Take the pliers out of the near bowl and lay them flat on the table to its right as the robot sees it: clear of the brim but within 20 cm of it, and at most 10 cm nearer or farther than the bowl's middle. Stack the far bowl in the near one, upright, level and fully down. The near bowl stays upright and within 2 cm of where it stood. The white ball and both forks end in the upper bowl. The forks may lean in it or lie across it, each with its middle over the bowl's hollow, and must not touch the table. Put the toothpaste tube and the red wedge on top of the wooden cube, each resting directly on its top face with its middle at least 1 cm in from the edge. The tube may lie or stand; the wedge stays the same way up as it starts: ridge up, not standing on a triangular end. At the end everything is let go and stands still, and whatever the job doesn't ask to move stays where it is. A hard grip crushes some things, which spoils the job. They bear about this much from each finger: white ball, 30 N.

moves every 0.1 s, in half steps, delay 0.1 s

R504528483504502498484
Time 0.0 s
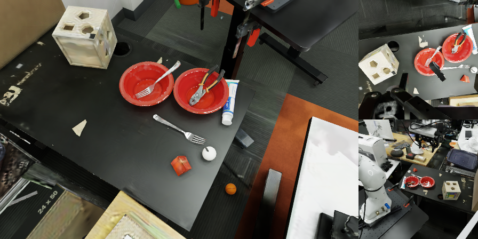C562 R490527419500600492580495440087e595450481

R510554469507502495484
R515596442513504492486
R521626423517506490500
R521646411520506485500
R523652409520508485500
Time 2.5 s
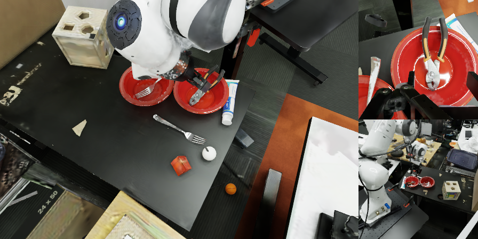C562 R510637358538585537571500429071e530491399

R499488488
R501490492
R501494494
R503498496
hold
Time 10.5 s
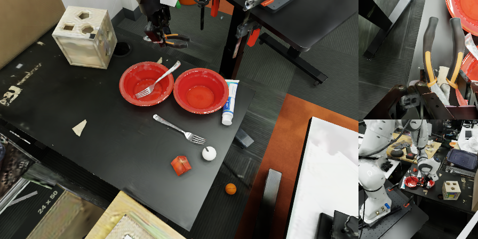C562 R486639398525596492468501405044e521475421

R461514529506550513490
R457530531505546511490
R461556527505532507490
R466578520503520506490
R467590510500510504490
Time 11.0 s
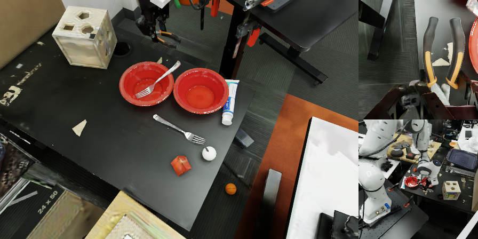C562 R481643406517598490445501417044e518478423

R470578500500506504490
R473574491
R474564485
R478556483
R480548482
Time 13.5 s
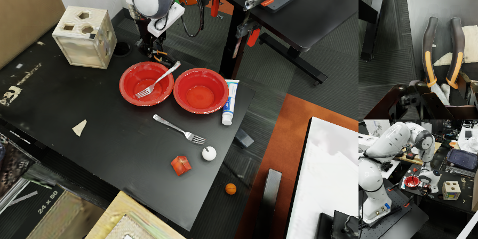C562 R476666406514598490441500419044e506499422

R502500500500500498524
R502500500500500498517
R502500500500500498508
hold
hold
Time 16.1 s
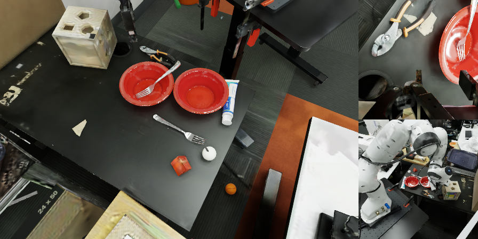C562 R460638399513590459519457412054e505484454

R490472485486472504500
R497482488492484503500
R501490492496490502500
R505494491498494500500
R505496493
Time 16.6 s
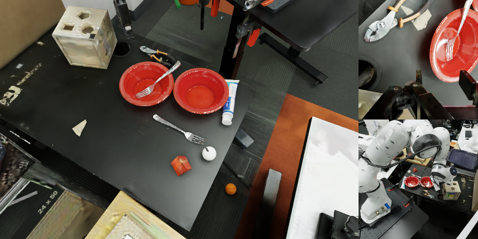C562 R458635397518587454531451418054e505483458

R503496494
R502496496
hold
hold
hold
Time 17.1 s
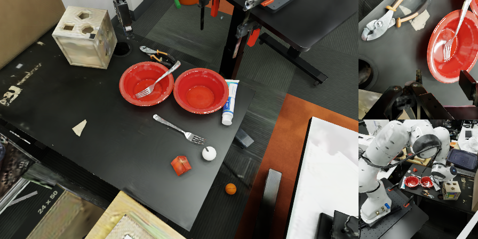C562 R458634396519587454532451419054e505484458

hold
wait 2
R506528487
R513554474502500502500
R511560473
R508574467
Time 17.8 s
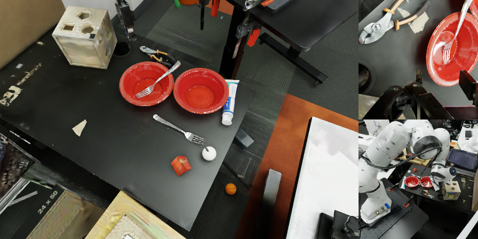C562 R460636395520587454532450420054e504485458

R504576465
R500574466
R493558475
R491550479
R490544485503500506500
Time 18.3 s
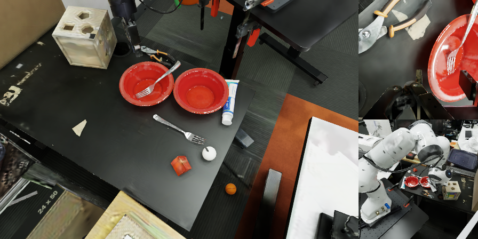C562 R464648389520586454531450419054e499495455

R490542487503500506500
R492538487503500506500
R493536489505500505500
R493534491505498505500
R493532491505498505500
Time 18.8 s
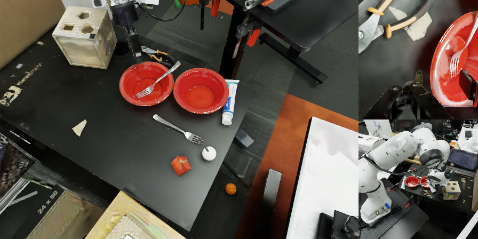C562 R464652387521586454531449420054e497499454

R493532493505500507500
R492532497505500507500
R492528499505500505500
R492522501505500505500
R490518503505500505500
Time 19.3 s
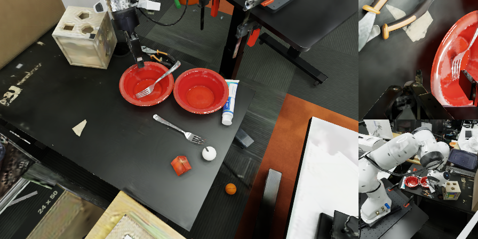C562 R464655385520586454531450419054e497502453

R490514503505498505500
R492514503505498505500
R492514503505498505500
R494514503505498505500
R496510502
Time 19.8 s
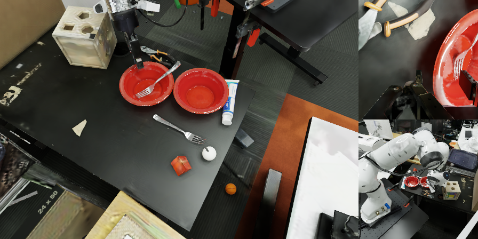C562 R464656385519587455532451419054e497502452

R498506502
hold
hold
hold
hold
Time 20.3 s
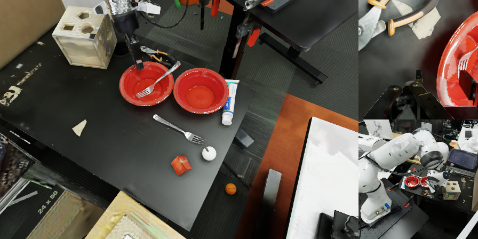C562 R463657386518588456533453419054e496503451

hold
hold
hold
hold
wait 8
R502496500498500500460
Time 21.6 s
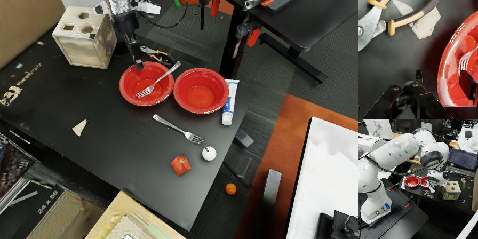C562 R463657386518588456533452419054e496503451

R502496500498500500460
R502498500500500500460
R504500502500500498460
R504500500500500498469
R504500500500500498479
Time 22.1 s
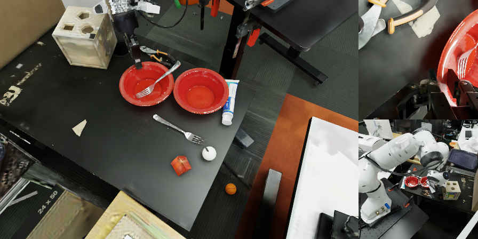C562 R463657386518588455533452419017e496503451

R504500500500500498486
R504500500500500498486
R504500500500500498486
hold
hold
hold
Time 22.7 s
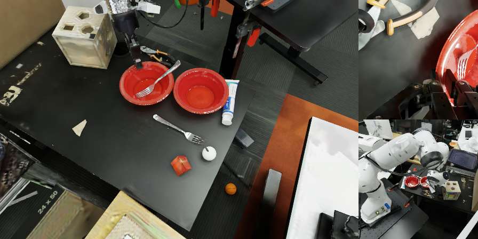C562 R463657385518588455533452419014e497502451

hold
R498454502
R498410502
R516374496
R533350492502498502490
R561372487506482501490
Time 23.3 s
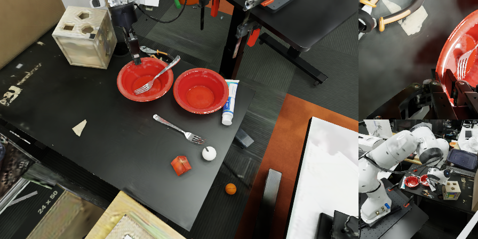C562 R463648384519587454533450420014e499496452

R583404486508468501490
R595444482508460503490
R596474480509458505490
R584490482509462505490
R580498480507462505490
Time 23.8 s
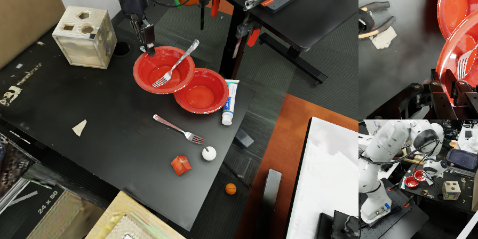C562 R478634379527587459547451426014e506482448

R578500478505460507490
R570498479505462507490
R566510480505462509490
R560522479505464509490
R546526484503470510490
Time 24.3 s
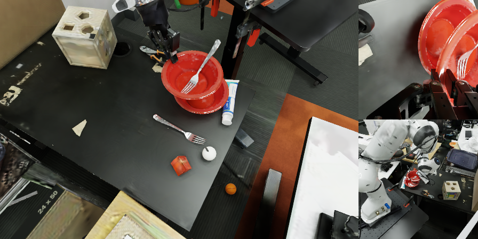C562 R496636373536588468563452439014e508482441

R523540491503480510490
R502548498501488510490
R490554503501492508490
R484552502501494508490
R481548496501496508490
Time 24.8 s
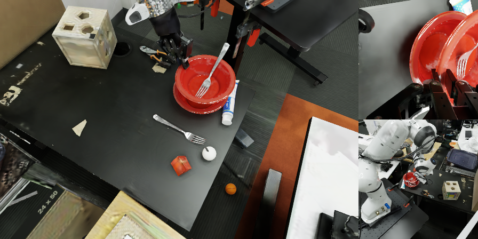C562 R502641372537588472568453443014e507484438

R479542490501496508490
R480538486499496508490
R478534487499496508490
R478534489499496508490
R479534490501496508490
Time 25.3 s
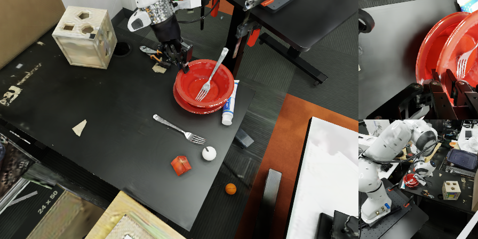C562 R502647373537588471568453443014e505489437

R481528492501496508490
R481522492501496508490
R481516492501494508490
R479514492501494508490
R479512492501496508490
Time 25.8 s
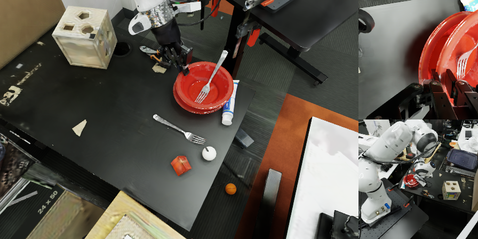C562 R502649372537588472568453444014e504491436

R483512492501496506490
R491510495
R496506497
hold
hold
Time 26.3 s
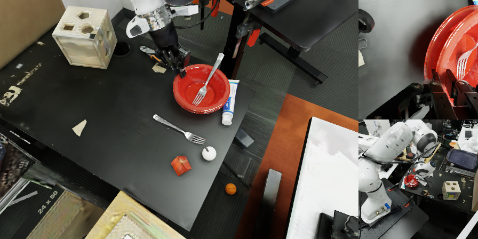C562 R499651371535590473571455445014e504492434

hold
hold
hold
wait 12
R502498502500500500532
R502498502500500500532
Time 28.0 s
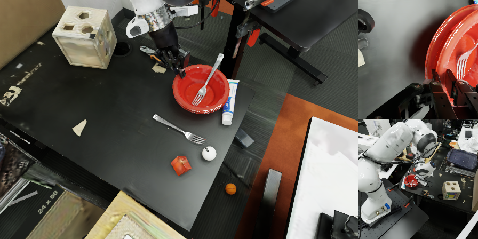C562 R499651371535590473570456445014e504492434

R502498502500500500531
R502498502500500500522
R502498502500500500512
hold
hold
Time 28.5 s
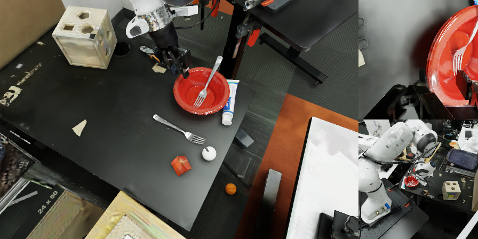C562 R499651371535590473570456445046e504492435

hold
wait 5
R487464506
R475428511
R484422484505524505534
R501428456509546509534
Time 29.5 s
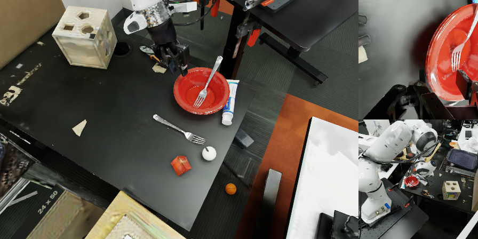C562 R497646371534590472570456444047e505489434

R528452418516564512532
R548478395520572512522
R554494381524574511512
R551500375524576511500
R541502376526578511500
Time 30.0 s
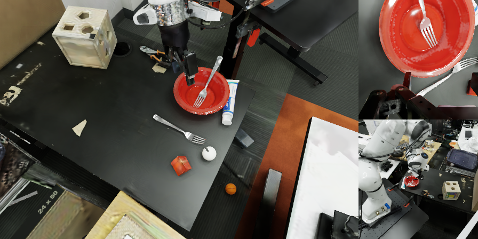C562 R504639353514595472539468414080e519482420

R528500380523576509500
R511498406517558508500
R511498404517558504500
R502502433510542501500
R504504419514550500500
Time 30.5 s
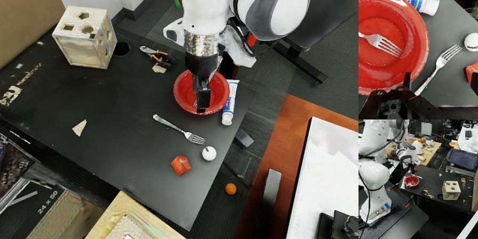C562 R511637336500598482503482402080e544482396

R516508403518560498500
R524512384522568497500
R531516373520564498500
R527522378520558500500
R516528397518550498500
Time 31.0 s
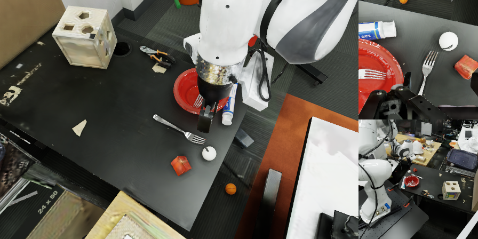C562 R517635321500600492466492406080e564485387

R505528411516544498500
R496526436512528499500
R493524457506512501500
R494520470
R500518480
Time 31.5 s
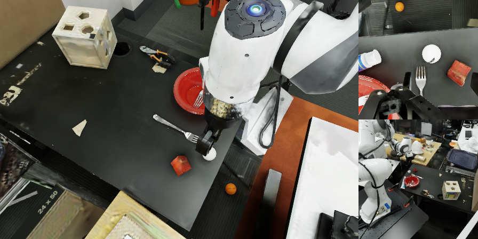C562 R519636310500600498444499417080e571494382

R502514482
R504512481
R504510483
R503508488
R501506492
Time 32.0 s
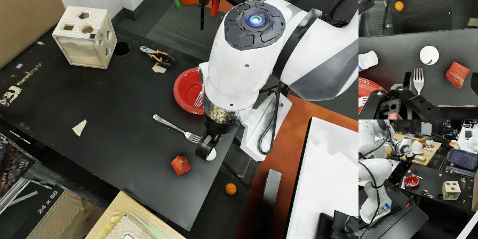C562 R519638309500600499445499416080e571496381

hold
hold
hold
R500496502
R502496502
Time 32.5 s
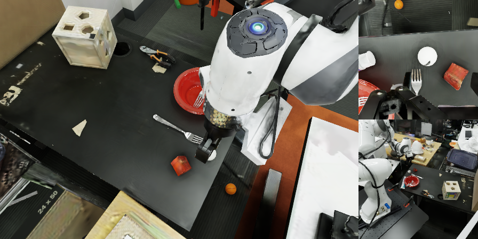C562 R518638308499600500446499416080e572498381

R504496502
R504496502
R504496502
R504496502
R504496502
R504496502
R504496502
R504496502
R502498502
R502498504
R502500504
R502500504
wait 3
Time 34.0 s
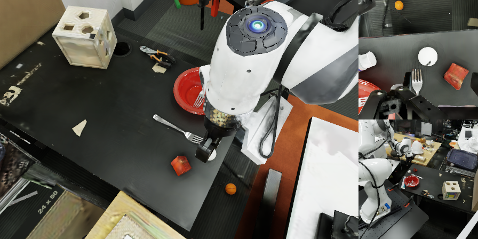C562 R519638308500600500445500416080e572498381

hold
hold
R499530508
R498558514502500500500
R496568517
R487586510
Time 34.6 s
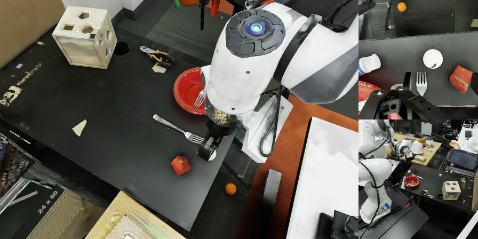C562 R520641310502600501445502417080e571498381

R484592502
R483592494
R482572484
R481564480497496504500
R483558478496496502500
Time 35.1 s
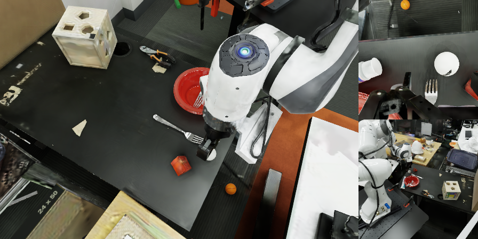C562 R521653314502600502444503417080e569505379

R483554478496496502500
R481552480496498502500
R481548480497498504500
R483546480497498504500
R486544482497496504500
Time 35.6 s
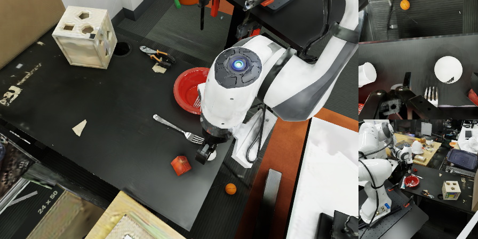C562 R521658313502600502444503417080e568510378

R486544482497498504500
R486544484497498504500
R484538484497498504500
R484532484497498504500
R484526484497498504500
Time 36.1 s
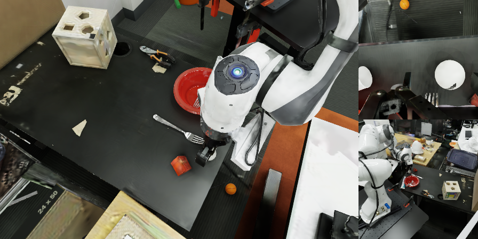C562 R521662313502600502445503417080e568514377

R486522484
R486522486
R489520489
R491516493
R495510495
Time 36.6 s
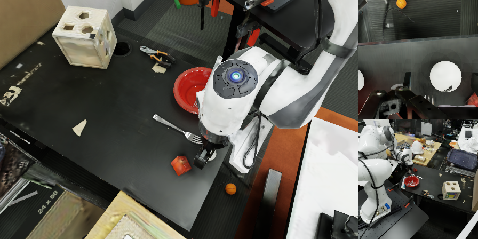C562 R519664311501600501445501416080e567516377

R498502496
hold
R502494500
R502494502
R502496504
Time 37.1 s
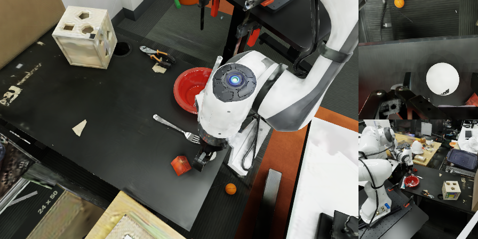C562 R518665310500600501445500416080e567518377

R500496504
R500496504
R500496504
R500496504
R500496504
R500496504
R502496504
R502496504
R502496504
R502496504
R502496504
R502498504
R502498504
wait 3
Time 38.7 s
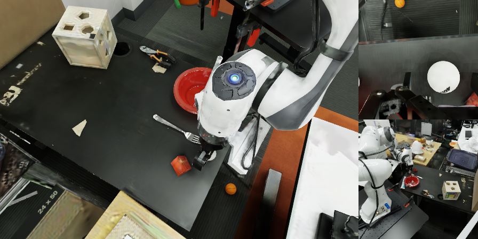C562 R518665311500600501445501416080e567517377

R502500500500500500460
R502500500500500500460
R502500500500500500460
R502500500500500500469
R502500500500500500479
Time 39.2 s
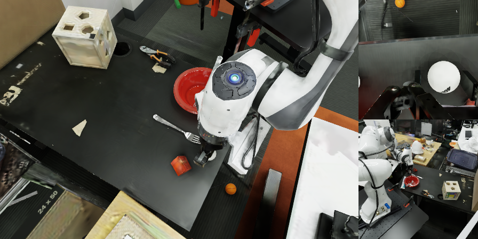C562 R519665311500600501445501416052e567517377

R500500500500500500490
hold
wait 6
R498452502
R498404504
R491376539500494500500
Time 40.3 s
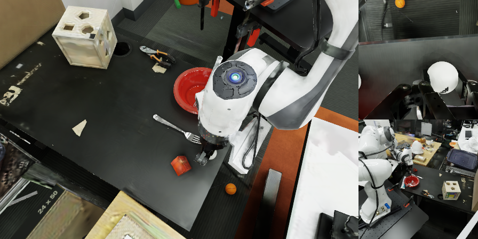C562 R518663311500600500445500416037e567515377

R489366576500490498500
R489398606502486498500
R486432621502486500500
R486458619502486500500
R489478590500488502500
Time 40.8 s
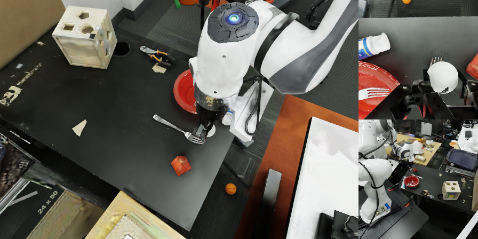C562 R515645323501600501451501413037e567496382

R488482582498488500500
R485480578496488500500
R482478583496488500500
R482478567496490500500
R480482567496490500500
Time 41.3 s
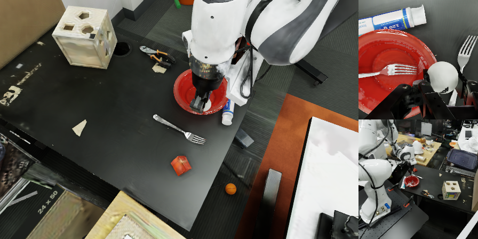C562 R513643341501600502458502409037e563487387

R480486571496488500500
R478490581496486502500
R480492565496488502500
R480516555496490502500
R481538543496492502500
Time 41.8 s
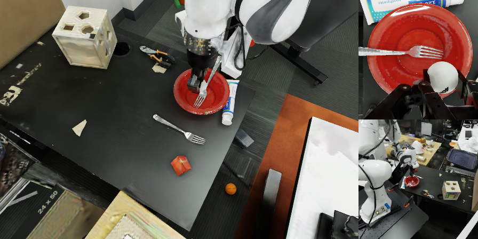C562 R511642356501600502466502406037e557482391

R481558541496494502500
R480556531
R478564517
R478564503
R481564490
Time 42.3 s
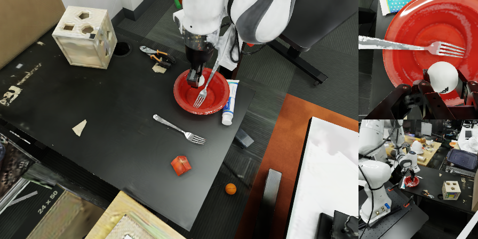C562 R511650364502600501469502405037e548485392

R480560484
R478556483
R476550483
R474546483
R474542485
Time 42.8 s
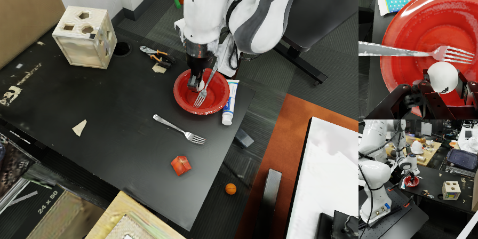C562 R512656364502600502470502405037e545491390

R476542485
R476542487
R476536487
R476530487
R478526487
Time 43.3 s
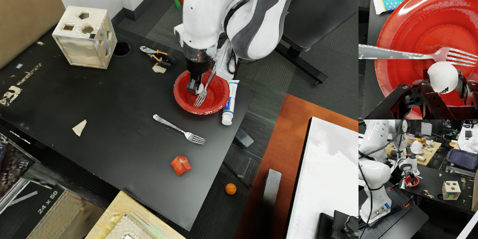C562 R511660364502600502470502405037e543494389

R478522487
R482520488
R487514494
R494508497
hold
